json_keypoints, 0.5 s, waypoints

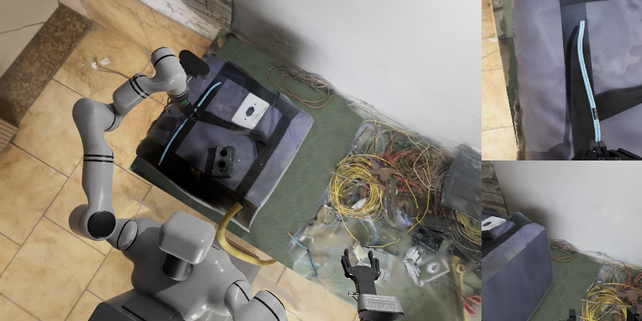R 239 -413 478, 75 33 -57, 40 -92 -1, 62. L 392 223 422, -1 0 -100, -21 -98 0, 3. Camera 124 -112 1520, 19 11 -98, 46 -89 -1
{"right": {"points": [148.5, -452.9, 546.7, 222.3, -375.3, 478.8, 254.9, -450.6, 477.7]}, "left": {"points": [393.2, 222.9, 541.7, 389.9, 211.7, 421.7, 394.7, 234.4, 421.7]}}

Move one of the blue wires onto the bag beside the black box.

{"left": {"points": [394.4, 164.0, 583.7, 392.7, 154.0, 463.7, 396.8, 173.6, 463.7]}}
